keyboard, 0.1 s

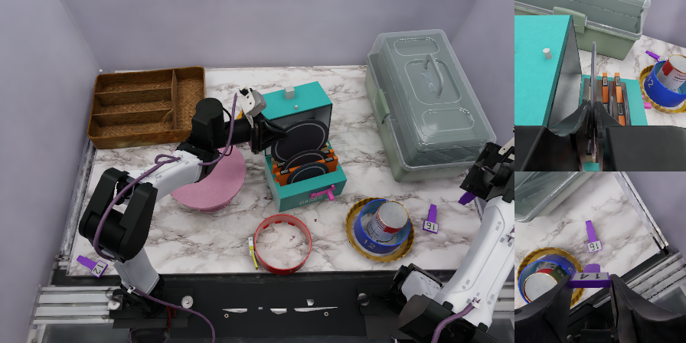R 462 695 345, 35 77 54, 84 -1 -54, 38. L 52 740 518, 96 5 29, 30 -15 -94, 3. Camera 956, -1 88 48, 100 1 0

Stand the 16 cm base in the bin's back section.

R> x38 L> f11 s1 x3
